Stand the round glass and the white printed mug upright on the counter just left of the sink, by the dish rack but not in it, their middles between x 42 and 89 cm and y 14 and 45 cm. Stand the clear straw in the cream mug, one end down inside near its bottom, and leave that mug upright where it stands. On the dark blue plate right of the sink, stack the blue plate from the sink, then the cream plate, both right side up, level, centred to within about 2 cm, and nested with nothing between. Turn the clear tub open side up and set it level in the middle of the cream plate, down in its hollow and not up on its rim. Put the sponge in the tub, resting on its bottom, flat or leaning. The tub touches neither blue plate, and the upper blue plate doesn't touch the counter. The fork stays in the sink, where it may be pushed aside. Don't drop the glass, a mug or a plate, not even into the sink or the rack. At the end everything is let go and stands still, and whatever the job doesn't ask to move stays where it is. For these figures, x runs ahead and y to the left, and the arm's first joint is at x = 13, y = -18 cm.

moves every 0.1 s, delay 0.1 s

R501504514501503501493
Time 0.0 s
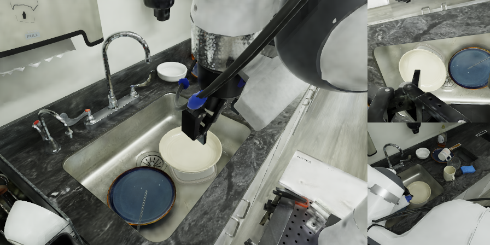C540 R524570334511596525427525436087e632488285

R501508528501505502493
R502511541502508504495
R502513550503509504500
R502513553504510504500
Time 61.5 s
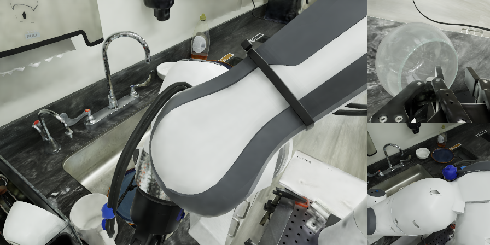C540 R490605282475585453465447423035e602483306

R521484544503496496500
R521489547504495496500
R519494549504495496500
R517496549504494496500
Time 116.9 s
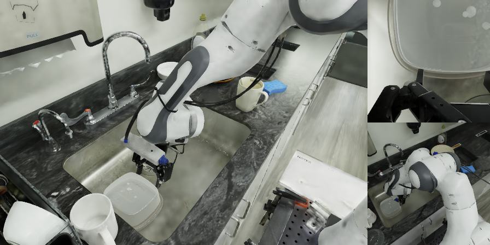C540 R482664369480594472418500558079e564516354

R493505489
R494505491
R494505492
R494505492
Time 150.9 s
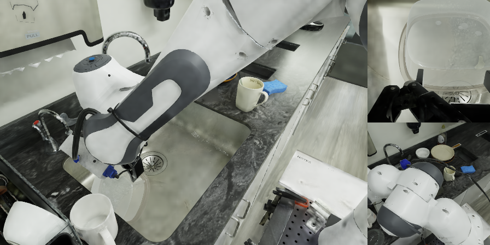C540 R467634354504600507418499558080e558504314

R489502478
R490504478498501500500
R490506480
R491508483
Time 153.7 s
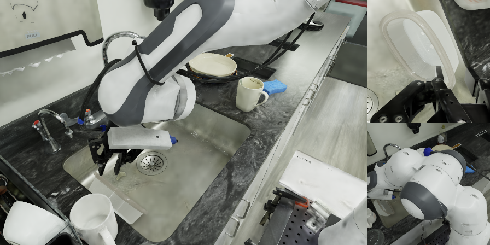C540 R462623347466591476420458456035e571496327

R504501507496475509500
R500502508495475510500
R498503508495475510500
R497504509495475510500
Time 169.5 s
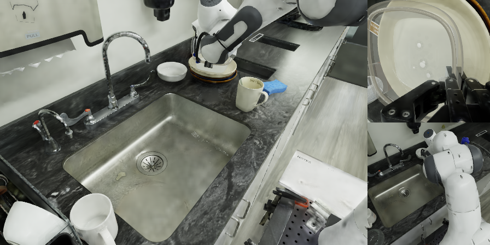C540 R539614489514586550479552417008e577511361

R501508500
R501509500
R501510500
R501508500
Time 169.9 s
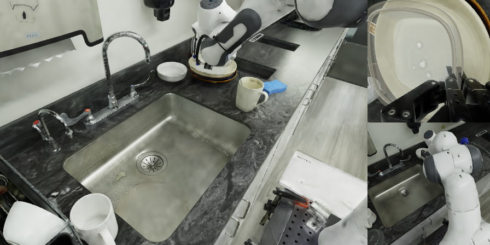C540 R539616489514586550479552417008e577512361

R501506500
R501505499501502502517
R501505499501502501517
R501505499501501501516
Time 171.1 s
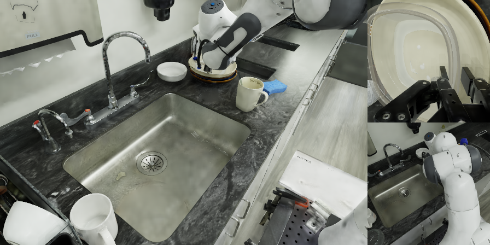C540 R539618489513585551476552418025e577513362

R500498499
R501499499
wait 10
R498490494
R497480488
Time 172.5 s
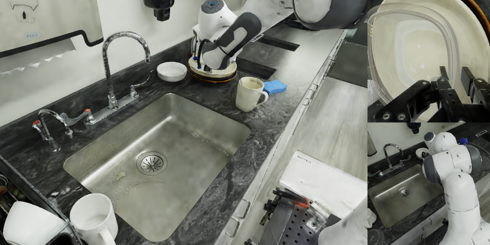C540 R539617489513585551476553418025e577511361

R501472481498499499508
R507468476497498498508
R521474475494495496505
R533481475491491495500
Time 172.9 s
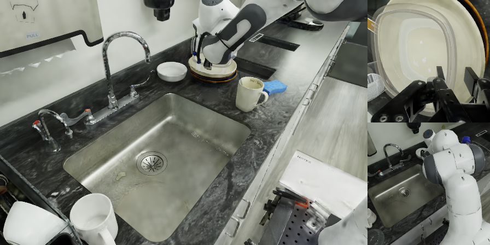C540 R539609484513585550477552418033e580506357

R542491478489488495506
R546497481487487495506
R547500484487487496510
R545501486487487496506
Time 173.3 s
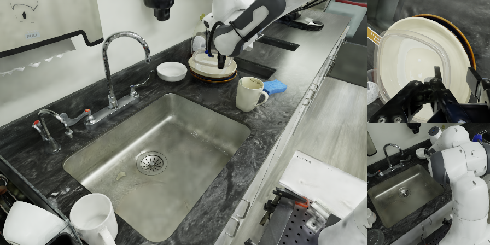C540 R553607480514589544490545411041e587500354

R543501488487487496510
R542501489487487495506
R541501491487486495510
R541501493487486495506
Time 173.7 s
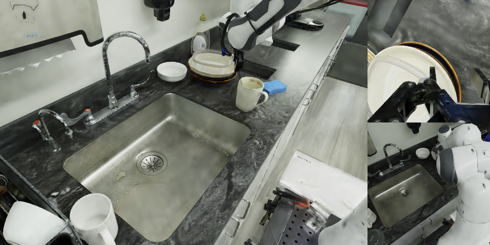C540 R568607477516592535504535406053e594498354

R541504495488486495510
R541506497488487495506
R540510498489487494510
R539512500489487494506
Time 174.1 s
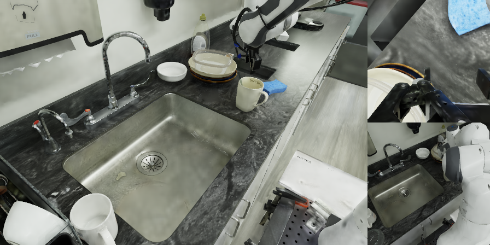C540 R583608476520594528519524405065e598497354

R538514502489487494510
R539517504489487494506
R536519507490487494510
R532519509492488494506
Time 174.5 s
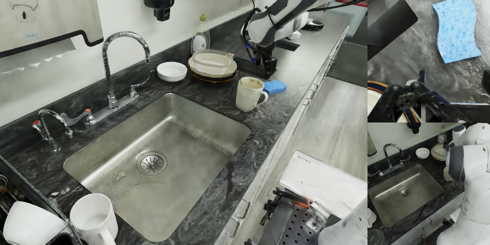C540 R595612474524595521532513406077e600498356

R526516511493490495500
R517511511495493496500
R514509512496494496506
R512508513497494496506
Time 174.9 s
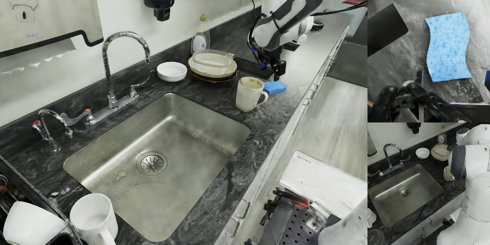C540 R602615473527595518539506408083e602499358

R512507514497495497500
R513507514497495497500
R513507515497496497500
R513507514497496497500
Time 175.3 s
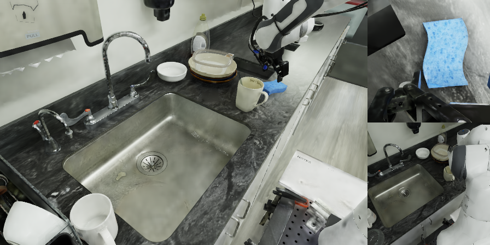C540 R605617473529594517543504410087e602499359

R512507514497496497500
R511507514497496498500
R509505514498497498500
R506504514498498499500
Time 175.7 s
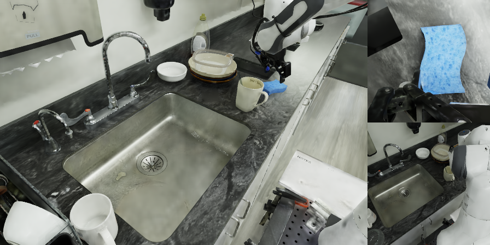C540 R608618474530594516545501411087e602500360

R504503513
R503503513
R503503513
R503503513
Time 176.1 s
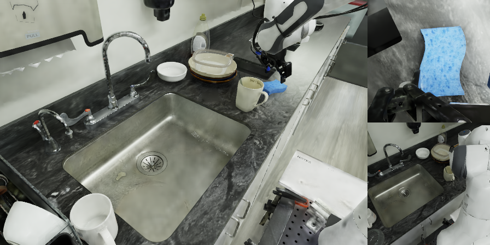C540 R608618474530594516545500411087e602501361

R502503512
R500502509
R498501506
R497499502
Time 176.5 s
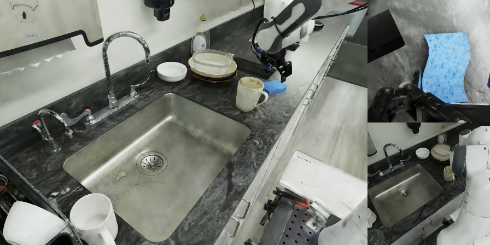C540 R609619477531594515546499411087e603502363

R497498500
R498498498
R499499497
R500499497
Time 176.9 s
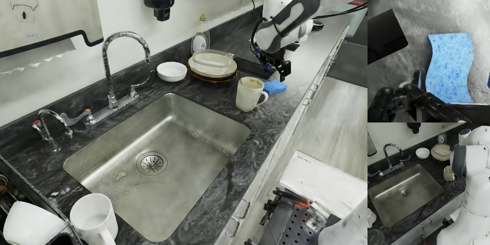C540 R609619478531594516546499411087e603503363

R500499497
R500499497
R500499497
R500499497
R500499497
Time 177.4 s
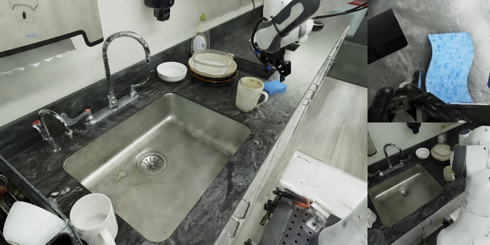C540 R609619478530594515546500411087e603503363

R503508499
R505518501
R507526502
R507532505501501500500
R504534507
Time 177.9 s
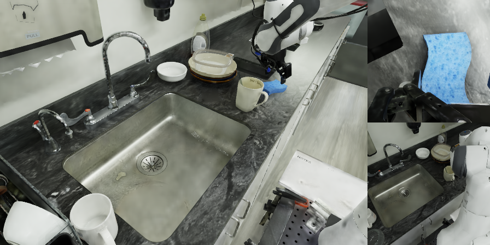C540 R611623476531594513545498411087e603504365

R502534508
R501527509
R500520509503500500500
R500514510504501500500
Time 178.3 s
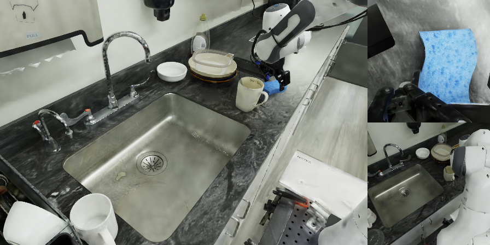C540 R611631476530595512546497411087e602507367

R500510510504501500500
R500508510504501500500
R501507510504501500500
R501506510504501499460
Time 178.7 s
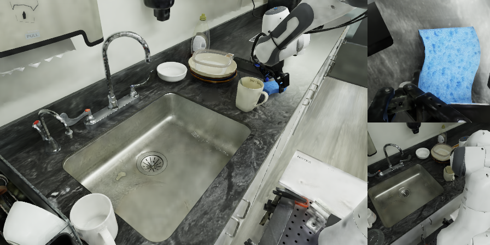C540 R611632476530595512546497411087e602508368

R500506510504501499460
R500506510504501499460
R500506510504501499460
R501506508503500499460
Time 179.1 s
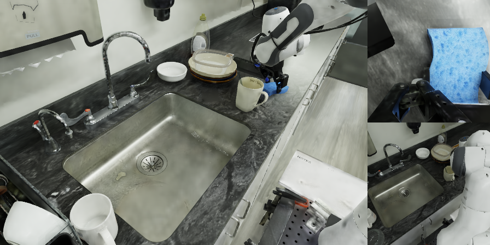C540 R611632477530595514545499411059e602508368

R501506507502500499460
R501506506501500499460
R501505504501500499460
R501504504
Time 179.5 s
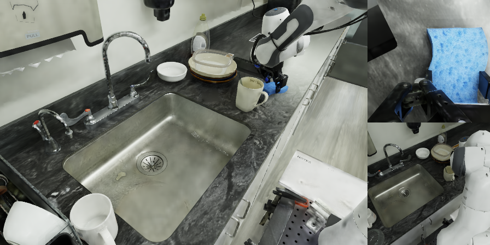C540 R611633478530594515545500411059e602508369

R501504503
R501503502
R501503502
R501495502
R501487502
R501476502
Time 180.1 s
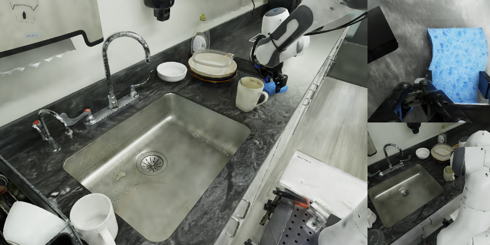C540 R611632478530594515545500411060e602508369

R500467500
R501458497
R501452493
R502460490497499499490
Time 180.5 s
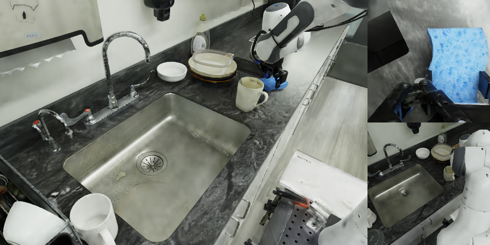C540 R611626482530594518544503410060e603507368

R501470488496498499490
R500481486496498499490
R499487486495498499490
R499489486495498499490
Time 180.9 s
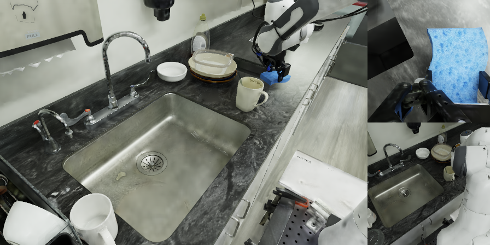C540 R612621482531593518544503410060e603505366

R499489486496498500490
R498489489497499500490
R498491491
R499495492
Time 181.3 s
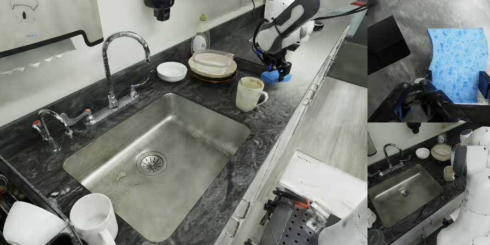C540 R611619480531594516545500411059e603504365

R499499494
R500502496
R500503498
R499503500
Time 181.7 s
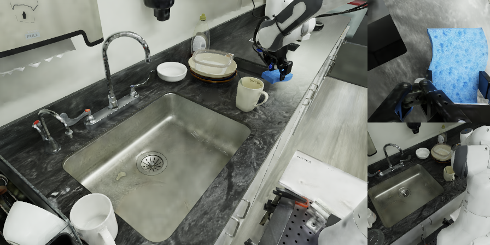C540 R612618478531594515546499411059e603503363

R499501502
R499501502
R499500503
R499500503
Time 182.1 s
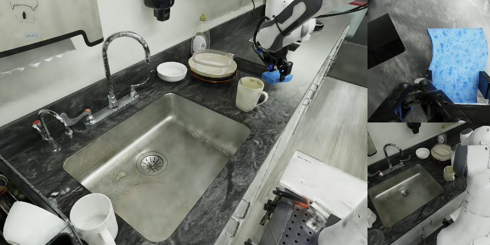C540 R611619478531594515545499411059e603503363

R500500503
R500500503
R500500503
R500500503
R500500503
R500500502
